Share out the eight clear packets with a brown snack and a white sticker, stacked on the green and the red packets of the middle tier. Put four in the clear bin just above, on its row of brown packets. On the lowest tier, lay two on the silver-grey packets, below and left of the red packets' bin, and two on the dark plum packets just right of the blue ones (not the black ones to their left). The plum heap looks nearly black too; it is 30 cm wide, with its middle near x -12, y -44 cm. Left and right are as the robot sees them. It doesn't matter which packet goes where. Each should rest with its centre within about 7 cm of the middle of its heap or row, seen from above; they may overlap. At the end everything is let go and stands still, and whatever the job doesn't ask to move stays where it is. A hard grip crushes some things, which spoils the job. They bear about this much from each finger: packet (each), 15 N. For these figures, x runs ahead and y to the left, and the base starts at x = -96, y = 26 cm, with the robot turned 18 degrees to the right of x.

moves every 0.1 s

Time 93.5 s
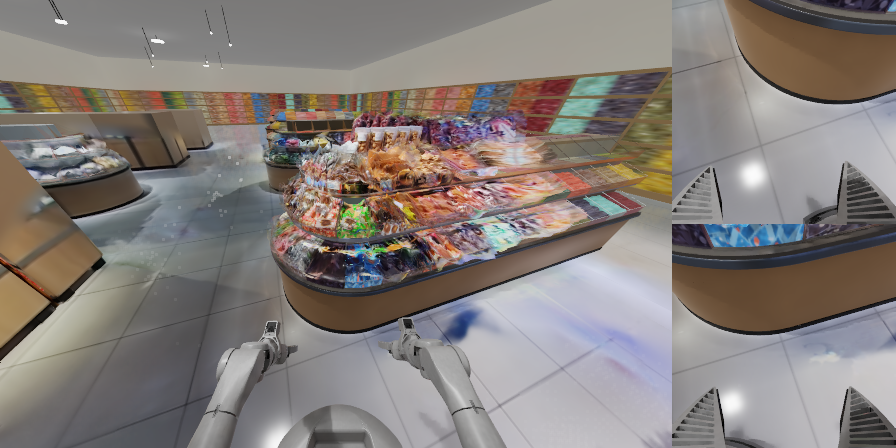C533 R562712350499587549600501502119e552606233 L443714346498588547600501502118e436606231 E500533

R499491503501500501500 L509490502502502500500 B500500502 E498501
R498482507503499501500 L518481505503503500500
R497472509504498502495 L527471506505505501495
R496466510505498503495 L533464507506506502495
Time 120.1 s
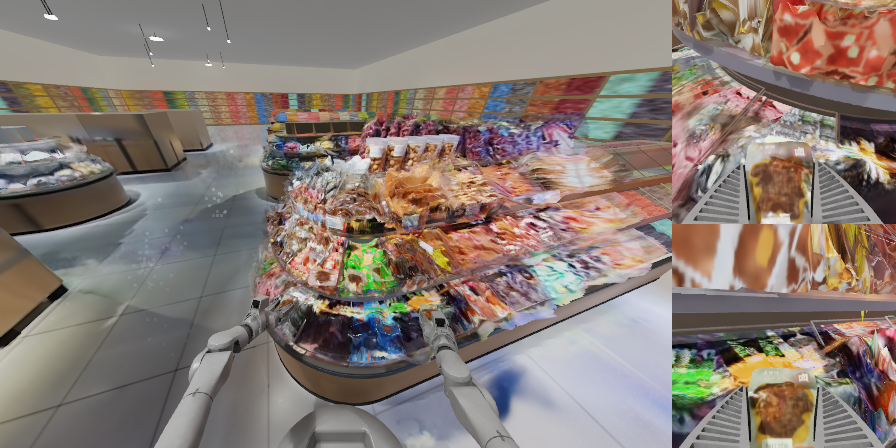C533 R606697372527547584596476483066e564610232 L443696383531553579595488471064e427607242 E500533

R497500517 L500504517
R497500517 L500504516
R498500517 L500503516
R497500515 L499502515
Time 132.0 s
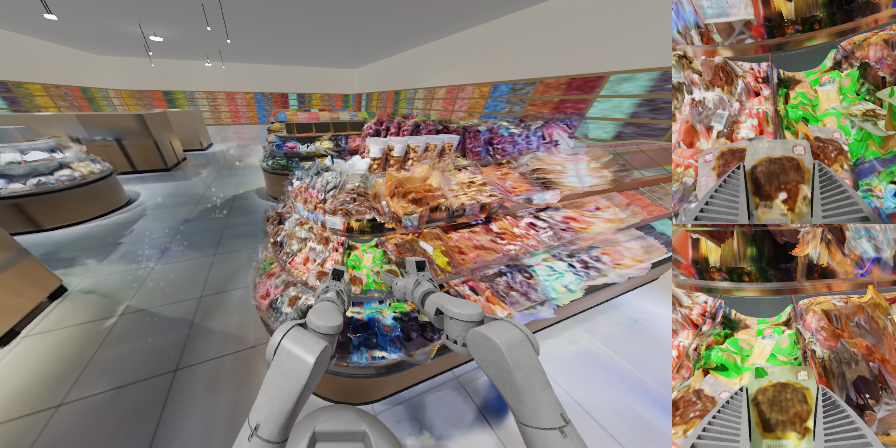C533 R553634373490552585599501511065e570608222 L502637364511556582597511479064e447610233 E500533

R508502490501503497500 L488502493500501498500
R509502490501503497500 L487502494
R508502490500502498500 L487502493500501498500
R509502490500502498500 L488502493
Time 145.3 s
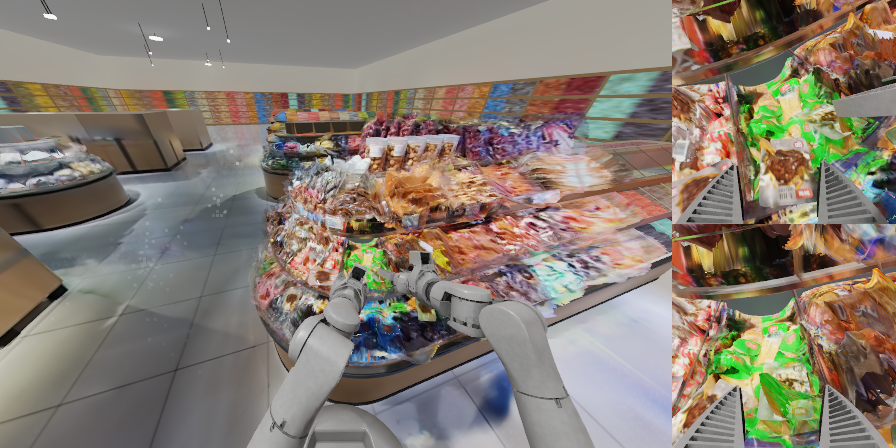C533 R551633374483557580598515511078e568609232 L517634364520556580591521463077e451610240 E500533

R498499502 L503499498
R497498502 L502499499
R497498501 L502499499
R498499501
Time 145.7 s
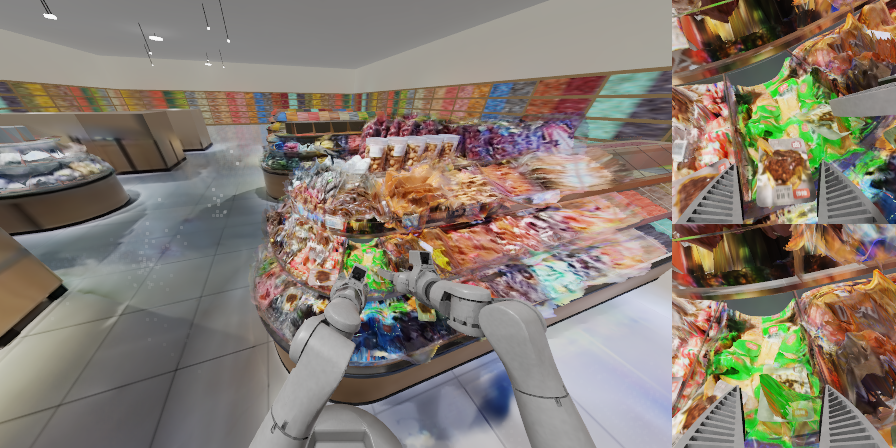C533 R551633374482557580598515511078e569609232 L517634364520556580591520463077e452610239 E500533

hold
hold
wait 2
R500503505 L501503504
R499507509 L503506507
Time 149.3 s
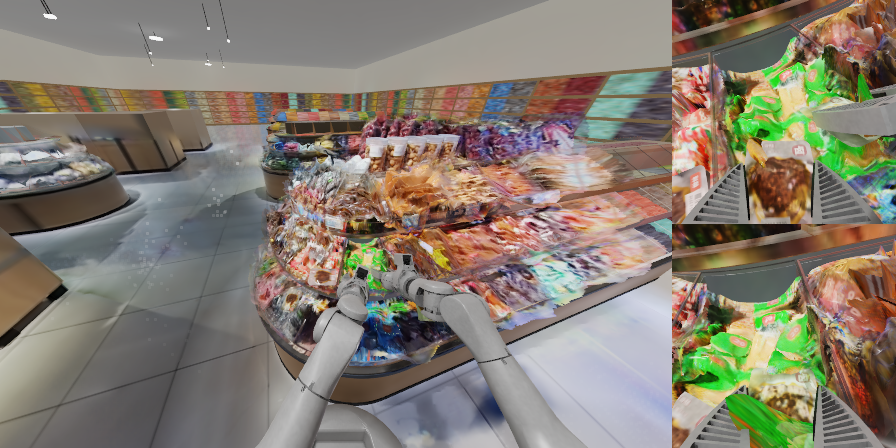C533 R547651391481557580598515513065e573609242 L521649377516556581592520467064e457609246 E500533

hold
R502493500 L502492499
R503485500 L503485498
R504481501 L503480499
R503481502 L503479500
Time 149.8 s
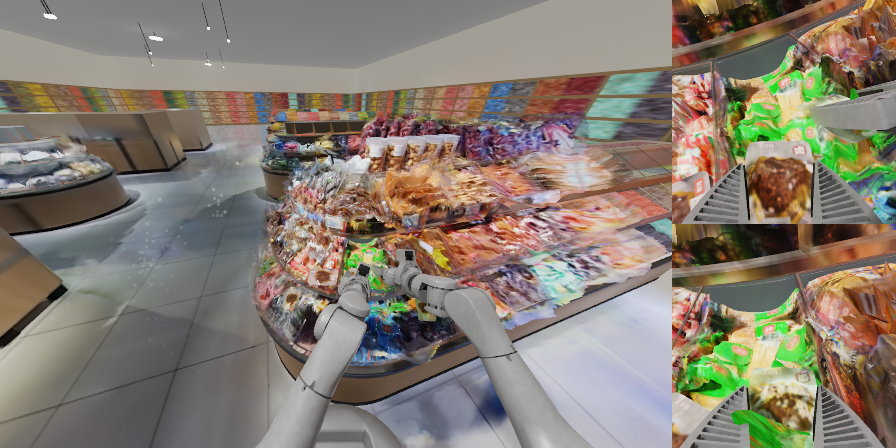C533 R548646391481557580598515513065e573609244 L522644376517557581592520467064e458609246 E500533

R502488501 L502486500
R500496500 L501494501
L500498501
L500498501
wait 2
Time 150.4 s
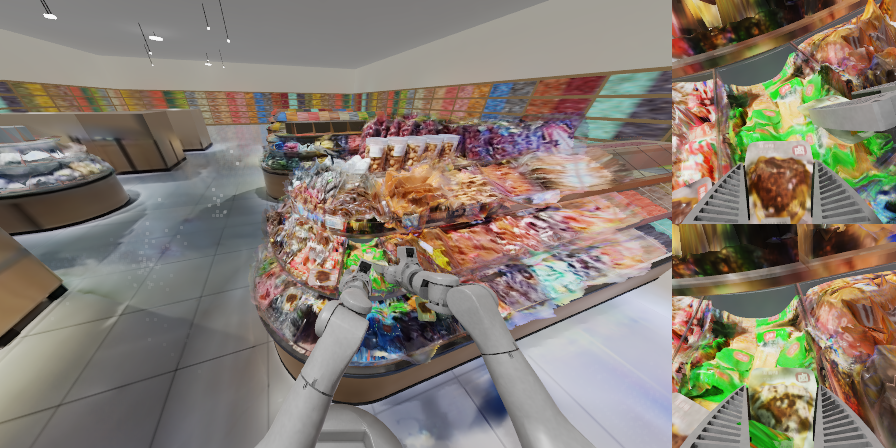C533 R548644392481557580598515513065e573609245 L522642377517556581592520467064e459609247 E500533

hold
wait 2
L497485500502500499500
L495470500503499497500
L492455499505499496500
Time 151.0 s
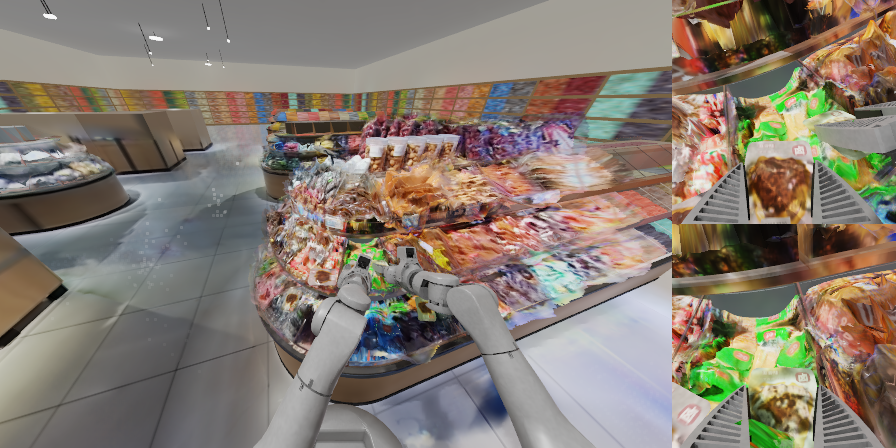C533 R548644392481557580598515513065e573609245 L521633377517553583593518469064e459609247 E500533

L492446498506499495500
L491442501507499495500
L491442504507499495500
L493441511506498495500
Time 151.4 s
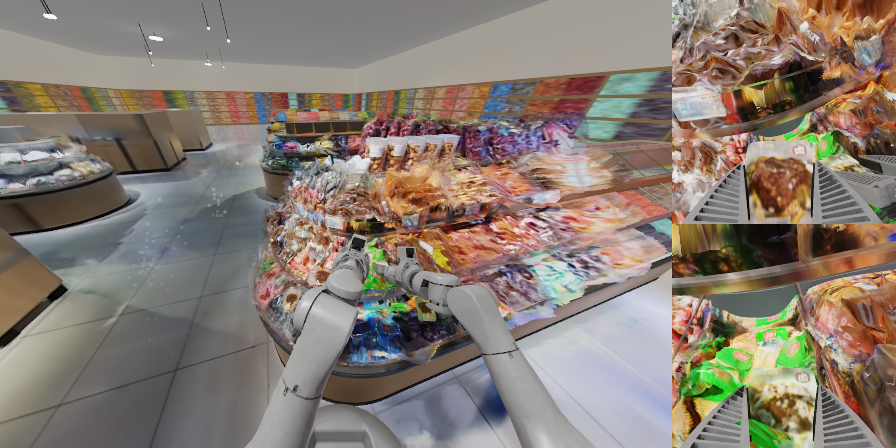C533 R548644392481557580598515513065e573609245 L518611378519544588595515472064e460608250 E500533

L495441515505498494500
L498441523505498494500
L497444531504498495500
L499450540504498496500
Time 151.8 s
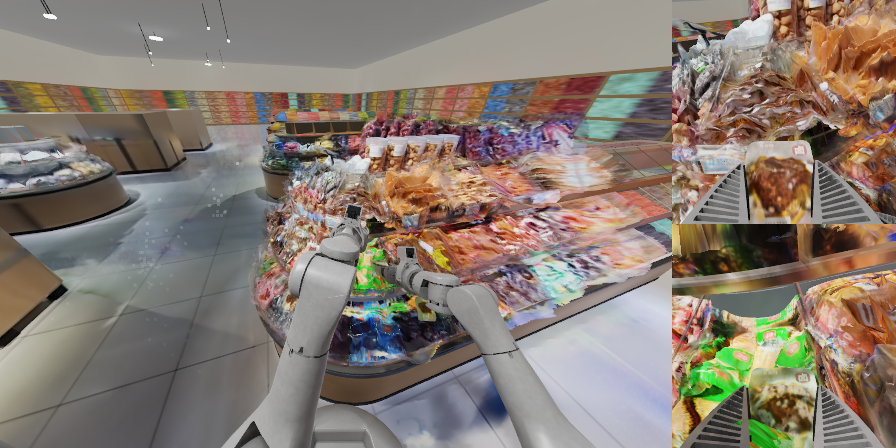C533 R548644392481557580598515513065e573609245 L516589388520538590596510475064e466604262 E500533

L504457544503499497500
L504461548503499498500
L506462550503500497500
L505466543503500497500
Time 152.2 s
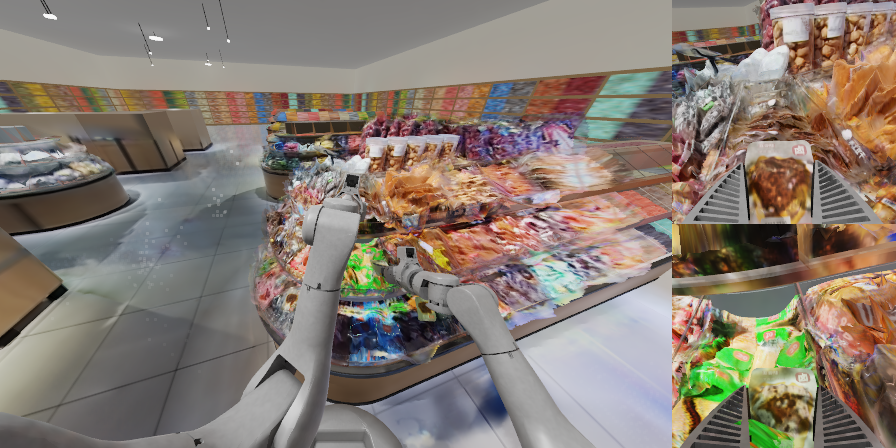C533 R548644392481557580598515513065e573609245 L516576407519535592597508477064e472596277 E500533

L506471534503500498500
L505483518e497489518
L503492506e495496509
L497499502
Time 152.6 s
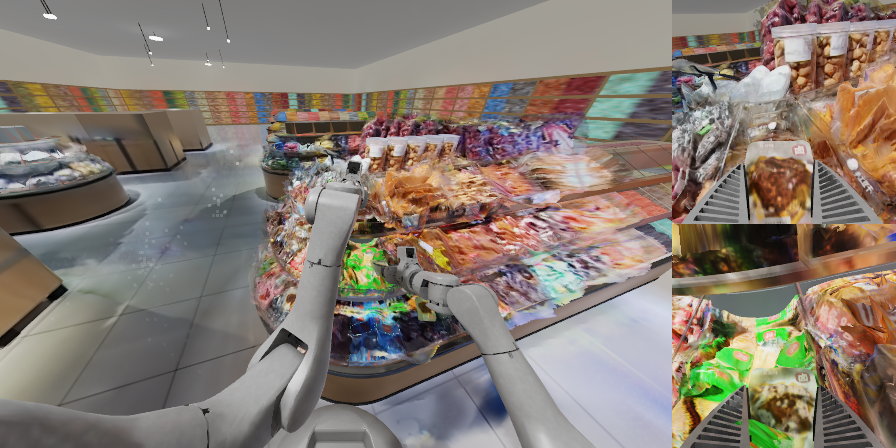C533 R548644392481557580598515513065e573609245 L518570413520532592597507477064e472591284 E500533

L498500501
L498500500
L498500500
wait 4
R501496499 L500504504
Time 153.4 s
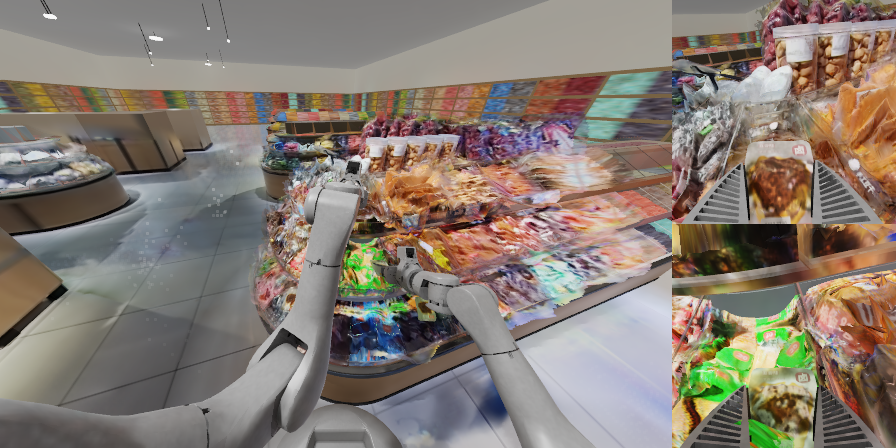C533 R549644392481557580598515513065e573609245 L518570414520532593597507477064e472591284 E500533

R501492498501499499500 L501508509
R501491498 L503510511
R501493497501498499500 L504510511
R500493496 L504510510e491500505
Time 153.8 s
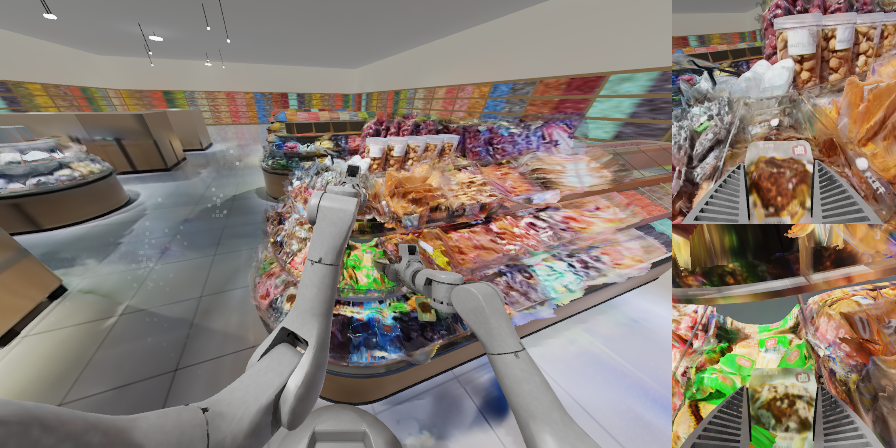C533 R549640391480556581598514514065e574609244 L519574418520533592597506477064e471592284 E500533

R501494496501498499500 L504509509e490500506
R501491496502498499500 L499507511
R502488496502498499500 L501507510
R501486496502498499500 L503508510
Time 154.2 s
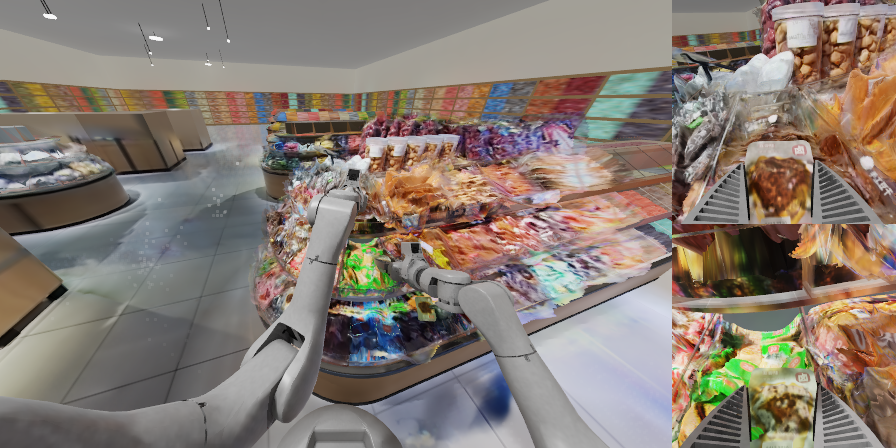C533 R550635390479554582598512517065e577609243 L519578422520533592597507477064e468592286 E500533

R501488495502498498500 L503508510
R500488494502497498500 L503508509e489498508
R501488494502497498500e514497495 L503507509e486497509
R501491496 L499505509
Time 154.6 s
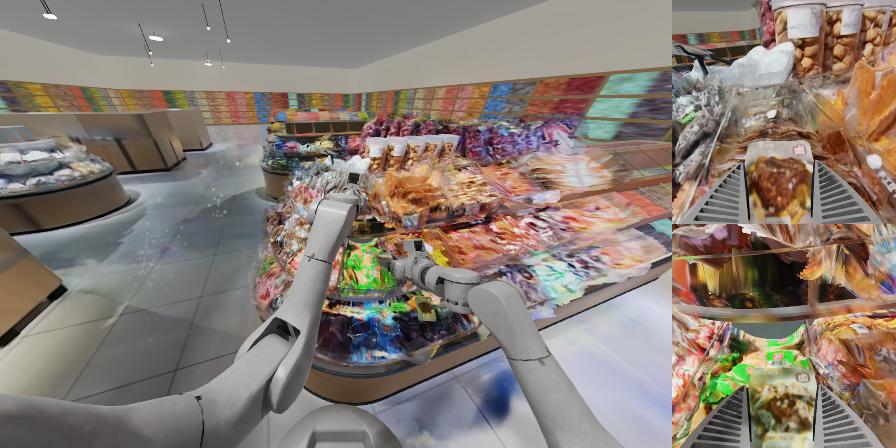C533 R550630388477552582597509521065e580608242 L520582425520533592597506477064e465591288 E500533

R503490497502499499500 L502505509
R502488496502498499500 L503507510
R501487495502497499500 L503509510
R501487495502497498500 L503509510e488496509
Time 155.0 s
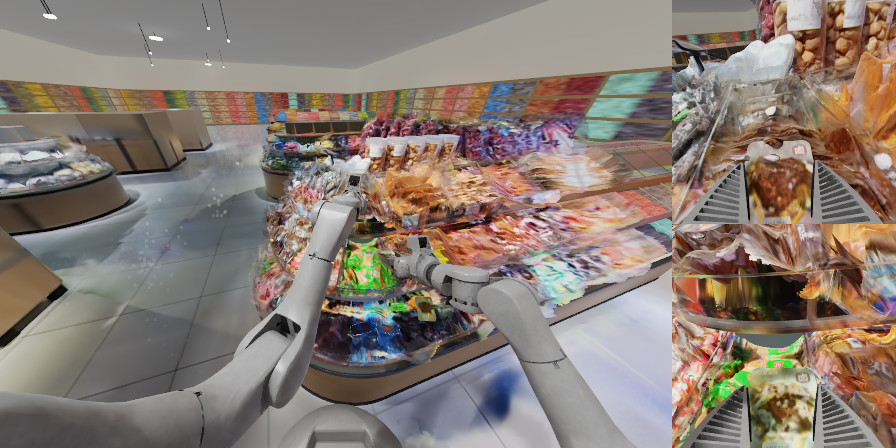C533 R551624387476550583597507523065e583607242 L521585429520533592597506477064e464590289 E500533

R501488495502497498500 L503509511e486495511
R500489495502498499500 L499507512
R500491495502498499500 L502508510
R500493496e513495497 L504510509
